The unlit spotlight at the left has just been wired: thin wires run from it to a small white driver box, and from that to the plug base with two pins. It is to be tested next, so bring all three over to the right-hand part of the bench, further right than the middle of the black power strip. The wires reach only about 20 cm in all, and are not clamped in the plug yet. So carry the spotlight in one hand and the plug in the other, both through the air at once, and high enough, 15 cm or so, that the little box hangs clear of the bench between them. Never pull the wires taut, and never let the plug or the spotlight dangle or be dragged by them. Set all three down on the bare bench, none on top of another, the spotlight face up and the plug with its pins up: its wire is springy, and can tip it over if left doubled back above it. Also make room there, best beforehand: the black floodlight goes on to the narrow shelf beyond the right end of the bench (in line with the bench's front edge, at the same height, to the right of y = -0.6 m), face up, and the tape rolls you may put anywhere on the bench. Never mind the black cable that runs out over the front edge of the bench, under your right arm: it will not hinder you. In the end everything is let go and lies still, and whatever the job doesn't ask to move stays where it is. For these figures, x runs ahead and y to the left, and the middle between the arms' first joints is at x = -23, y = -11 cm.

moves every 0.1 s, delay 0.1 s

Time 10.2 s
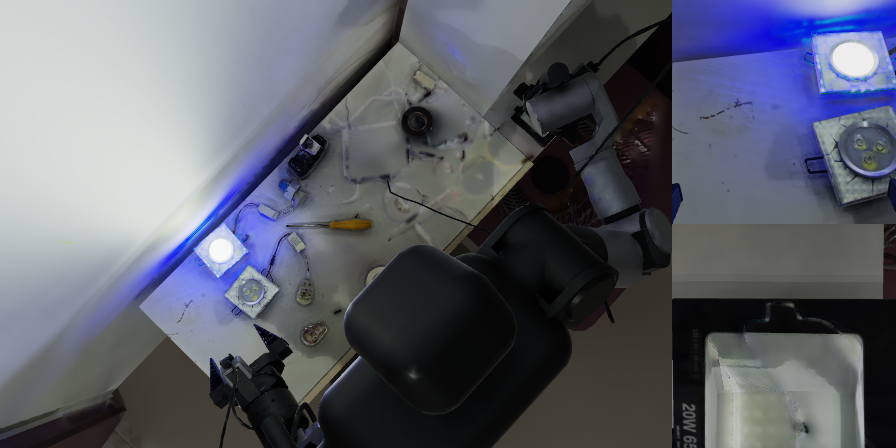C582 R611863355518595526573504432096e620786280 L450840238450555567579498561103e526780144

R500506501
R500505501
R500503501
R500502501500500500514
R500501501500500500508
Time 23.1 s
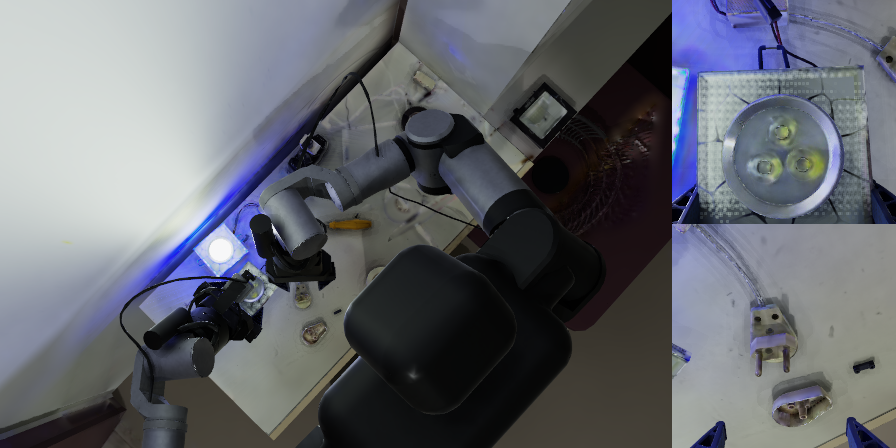C582 R484847263501596471600500505059e541780316 L455859260534584542577500437082e437771172

R497507499500498500500 L499512499
R498507499 L499513497
R497506499500498500500 L499511498
R498505499 L500509498
R498504499 L500508498
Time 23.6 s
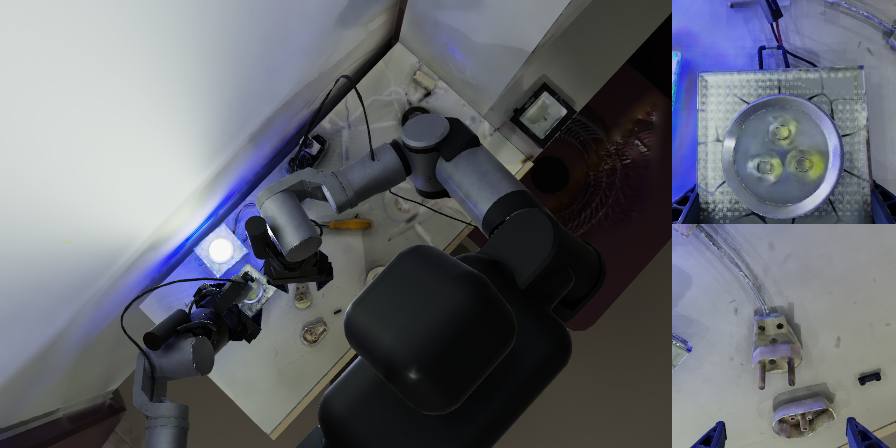C582 R483850263503596471600500508059e539780315 L454863260534584542577500437082e439774173

R498504499 L501507498
R498505499500499500500 L501507498
R498505500 L500508499
R499503500 L500506499
L501503499
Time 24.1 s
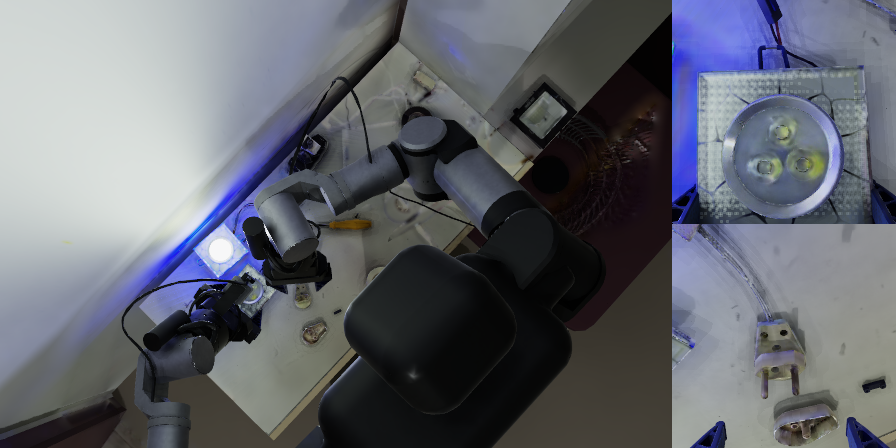C582 R483852262503596471600499508059e538781314 L453866260534584542577500437082e439775174

L501502499
L501502499
L501502499
L501502499
hold
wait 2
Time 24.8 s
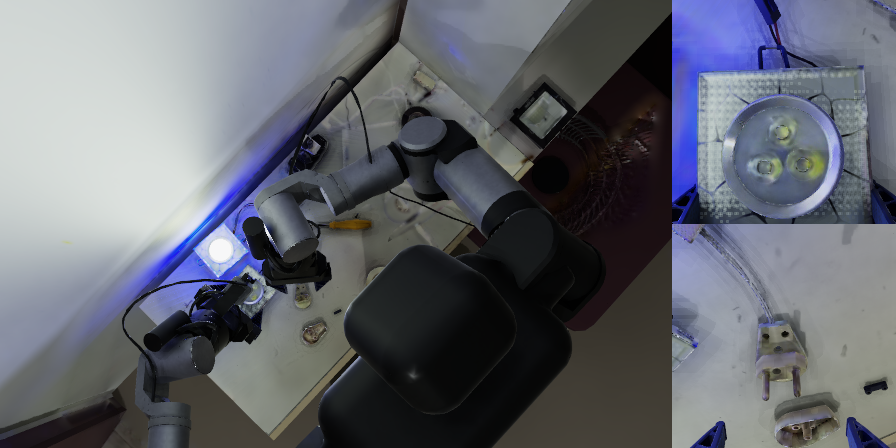C582 R483852262503596471600499509059e538781313 L454866259534584542577500437082e439775174

hold
R499505498500495500500
R499510496500491500500
R499517495500493500500
R500519495500495500500
R501517496500497500500
R501514497
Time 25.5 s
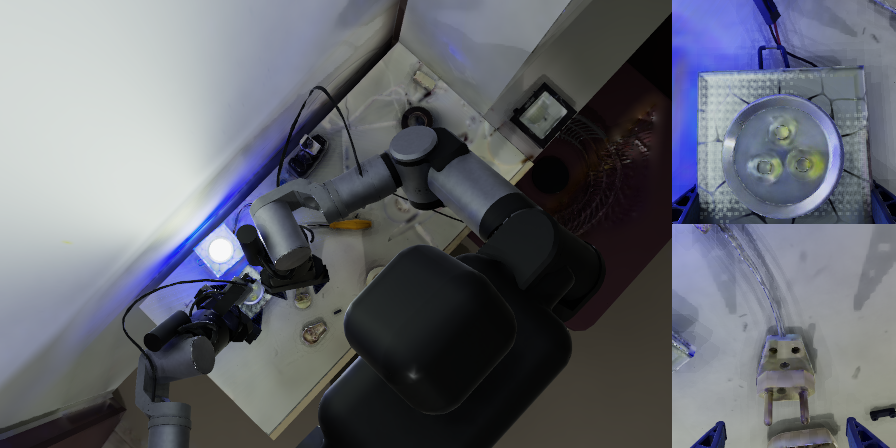C582 R482859260505596471598501521059e536782310 L454867259534584542577500437082e439775174

R502512498
R502510498
R501508498
R501507498
R501505499e496496501
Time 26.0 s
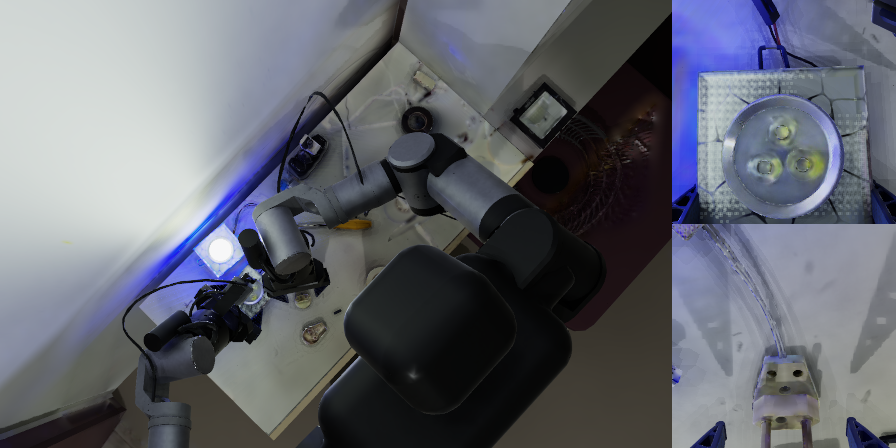C582 R482864259505596471598501521059e535784308 L454867259534584542577500437082e439775174

R501504499e496495501
R500505502
R501506501
R501504500
R501502499500500499460
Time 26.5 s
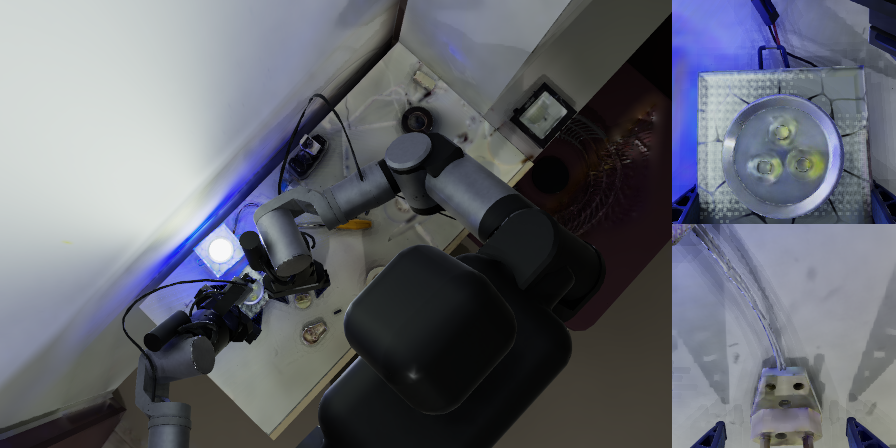C582 R483866258505596471598501520059e535783308 L454867259534584542577500437082e439775174

R500501500500500499460
R500500500500500500460
R501500501500500500465
R501500501500500500465
R501500501500500499465
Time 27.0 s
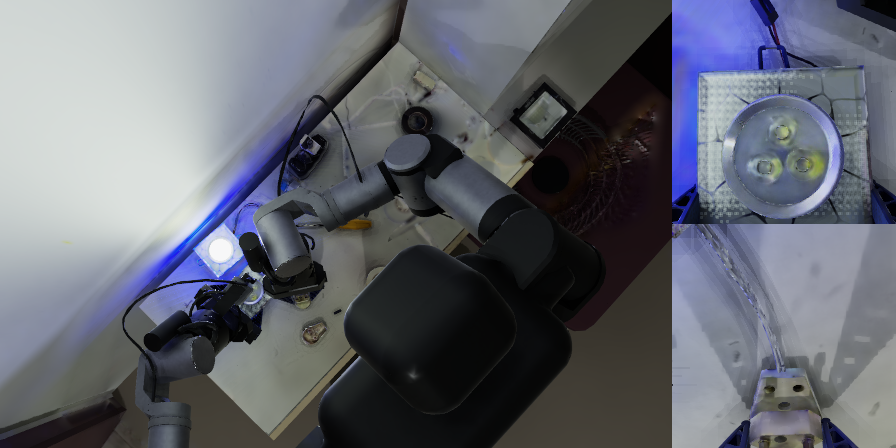C582 R483866258506596471598500521036e534783307 L454867259534584542577500437082e439775174

hold
hold
hold
hold
R500492499 L500492500
